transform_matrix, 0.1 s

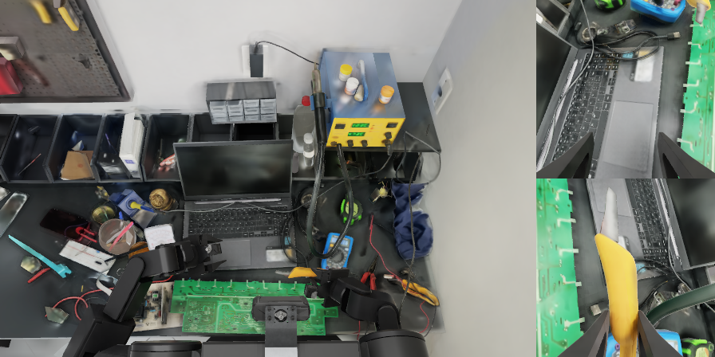R 259 -109 127, 57 54 -61, 80 -19 57, 23. L 315 150 169, 34 -69 -64, -94 -20 -28, 52. Camera -22 20 1180, 49 -1 -87, -2 -100 0
right matrix: -0.194 0.795 0.574 0.259 0.817 -0.193 0.543 -0.109 0.543 0.575 -0.613 0.127; gripper: 0.023
left matrix: -0.064 -0.939 0.338 0.315 -0.700 -0.199 -0.686 0.150 0.712 -0.280 -0.644 0.169; gripper: 0.052

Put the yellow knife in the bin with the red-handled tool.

right matrix: -0.303 0.775 0.554 0.285 0.775 -0.138 0.617 -0.042 0.555 0.616 -0.559 0.137; gripper: 0.007
left matrix: -0.063 -0.939 0.339 0.316 -0.700 -0.201 -0.685 0.150 0.711 -0.280 -0.645 0.168
